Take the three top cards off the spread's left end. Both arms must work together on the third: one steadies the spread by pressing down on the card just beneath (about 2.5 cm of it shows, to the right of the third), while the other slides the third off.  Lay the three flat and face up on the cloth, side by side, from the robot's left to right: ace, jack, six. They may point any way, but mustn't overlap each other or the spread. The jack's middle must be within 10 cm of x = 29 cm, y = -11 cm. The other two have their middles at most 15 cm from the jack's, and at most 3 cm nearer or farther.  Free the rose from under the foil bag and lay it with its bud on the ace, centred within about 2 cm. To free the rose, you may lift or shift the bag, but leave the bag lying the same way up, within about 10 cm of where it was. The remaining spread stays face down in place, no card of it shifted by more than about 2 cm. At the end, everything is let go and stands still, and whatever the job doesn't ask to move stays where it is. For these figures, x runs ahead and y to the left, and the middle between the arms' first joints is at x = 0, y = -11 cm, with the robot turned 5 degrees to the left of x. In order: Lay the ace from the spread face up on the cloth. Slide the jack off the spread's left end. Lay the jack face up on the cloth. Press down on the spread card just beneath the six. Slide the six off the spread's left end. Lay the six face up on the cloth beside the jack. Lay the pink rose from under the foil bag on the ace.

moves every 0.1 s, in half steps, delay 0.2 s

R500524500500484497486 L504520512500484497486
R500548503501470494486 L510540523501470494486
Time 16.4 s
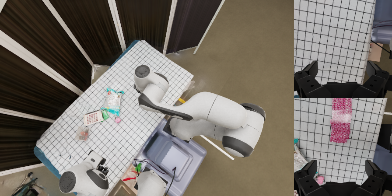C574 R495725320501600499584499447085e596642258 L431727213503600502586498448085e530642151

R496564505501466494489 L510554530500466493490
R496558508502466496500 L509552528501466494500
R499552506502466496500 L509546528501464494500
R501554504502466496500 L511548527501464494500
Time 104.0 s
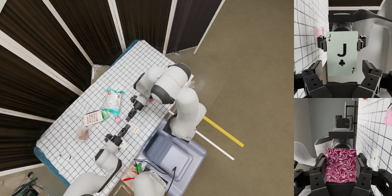C574 R462765281441500419500600500052e528651311 L467765275559500580501400500071e440659171

L502502506500500500473
L500504503500500500476
L500504503500500500485
L500502503500500500491
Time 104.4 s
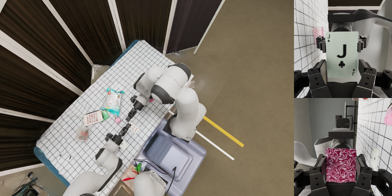C574 R462765281441500419500600500052e528651311 L468765276559500580501400500055e440659171

L500502503500500500491
L500502503500500500491
hold
hold
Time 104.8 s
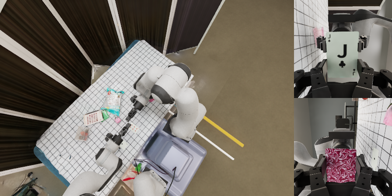C574 R462765281441500419500600500052e528651311 L468766276559500580500400500052e440659171

hold
hold
R500500497500500500519
R500498497500500500519
R504498502500500500519
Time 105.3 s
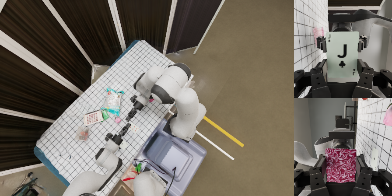C574 R462765281441500420500600500052e528651311 L468766276559500580500400500052e440660172

R507502515502502499510
R521502534 L494506492485500504490
R535502546505500496500 L490514487468502507490
R541498560514500492500 L489516486460502510490
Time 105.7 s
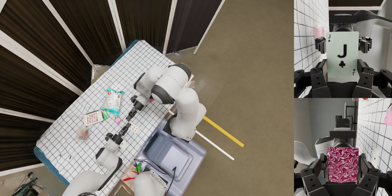C574 R462765281441500420500600500071e529651311 L467766277559500580501400500052e439660172

R539494558520500487500 L493514490463504511490
R539490551522500483500 L494522489464504510490
R541494550521500481500 L492522486464504512490
R543496556522500483500 L493520485465504514490
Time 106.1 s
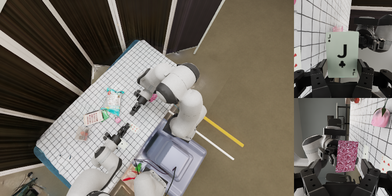C574 R470764292441512420507599510071e536646308 L465771274560526576508404527052e453649177

R541494557521500484500 L495520484464506515490
R541494554521500484500 L495520481465506514490
R543496553522500483500 L493520480465506517490
R543496556522500483500 L496522478467508520490
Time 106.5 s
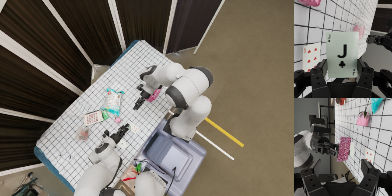C574 R478763303444531423518595525071e546640301 L463775271558550564519415550052e464643182

R543494556522502483500 L499522478467508520490
R543496556522502483500 L500522477469506522490
R543494553522500483500 L499522476470506523490
R526496531513500490500 L501522474471506525490
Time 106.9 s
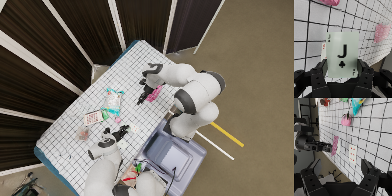C574 R486762314448549430529587540071e555636294 L462780267552571547532433566052e473640186

R510500513 L501522474472506526490
R504506502 L499522473473506528490
R502506506 L502520473473506528490
R500502507 L502520473475504529490
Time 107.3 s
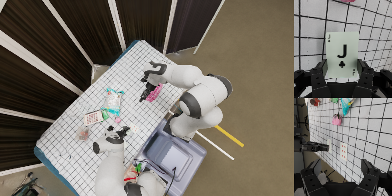C574 R490761319451557434534582546071e559635290 L462785263539587529546454576052e480638189

R500502507 L501520472477502533490
R501502504 L504520469478502534490
L504520469478502534490
L501520474482502529490
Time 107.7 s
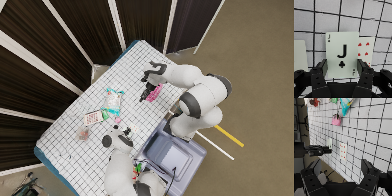C574 R490761319451557434534582546071e559635290 L462788258522596515555475580052e484637190

L497520480487500523490
L497518487491500514490
L499516496495500506490
L497514500
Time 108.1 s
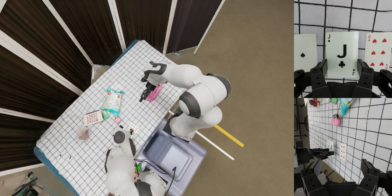C574 R490761319451557434534582546071e559635291 L463793253502600502559498580052e484638192

L499516498
L500516500
L498514501
L498508501
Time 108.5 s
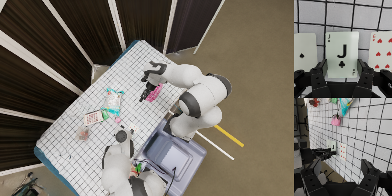C574 R490761319451557434534582546071e559635291 L463796252500600500559500580052e480639194

L500502500500500503519
L500498500500500503519
L500496500501498502519
L497496500500498500510
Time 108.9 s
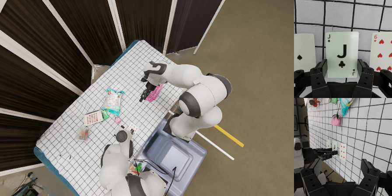C574 R490761319451557434534582546071e559635291 L463798252500600500560500580052e478640195

hold
hold
hold
hold
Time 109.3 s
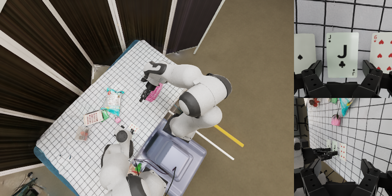C574 R490761319451557434534582546071e559635291 L463797252500600500559500581071e478640195

hold
L498458501
L496416505
L480418523498508501500e601472461
L473446543498512497500e531492488
L469480552498508494500
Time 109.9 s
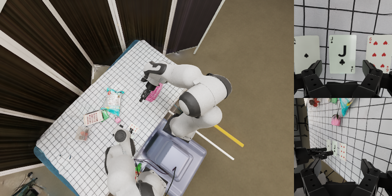C574 R490761319451557434534582546071e559635291 L462788254499600500560501580071e487637191

L458498547498508494500
L461498550499512498500
L461492560496512498500
L455494560495510496500
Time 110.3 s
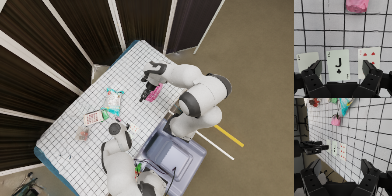C574 R490761319451557434534582546071e559635291 L455783263501600499565500576071e486637191

L455496557498510497500
L460496553499512498500
L477498533499508498500e460516510
L481500527498504497500e464516510
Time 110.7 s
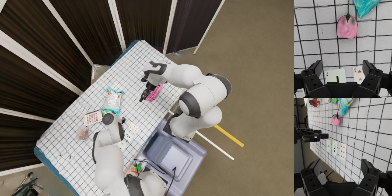C574 R490761319451557434534582546071e559635291 L446781275502600497571501570071e476641195

L478500527499504498500
L478498530499506498500
L485500524
L487502515497504500500
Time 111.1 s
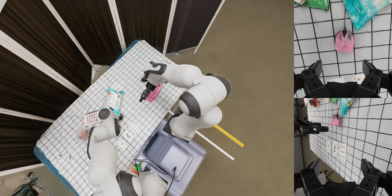C574 R490761319451557434534582546071e559635291 L442781280503600496574500568071e471643197

L488502514
L489502516499504498500
L490500513
L489502511
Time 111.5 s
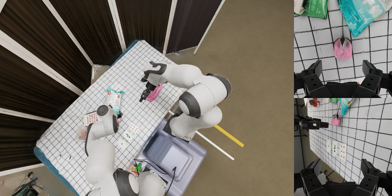C574 R490761319451557434534582546071e559635291 L440780284504600495576501565071e467645199

L490502513500502500500
L493504508
L497504502
hold
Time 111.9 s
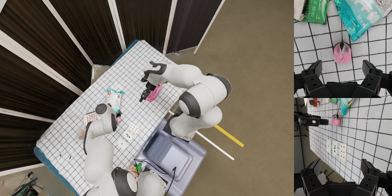C574 R490761319451557434534582546071e559635291 L438780286504600495577500564071e466646200

hold
hold
hold
hold
hold
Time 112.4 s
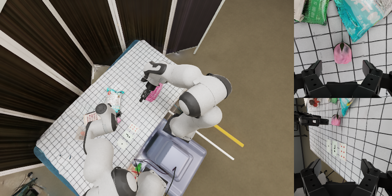C574 R490761319451557434534582546071e559635291 L438780286504600495577500564071e465647200

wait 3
L498524501500496500500
L498544501500494500500
L498552501500494500500
L498536501500494500500
L498520501
